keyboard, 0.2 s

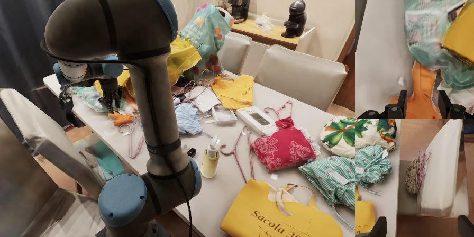R 592 288 101, 32 88 35, 72 2 -70, 88. L -291 647 844, 0 100 0, 46 0 89, 42. Camera 707, 0 64 77, 100 -1 0

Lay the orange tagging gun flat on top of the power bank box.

L> f1
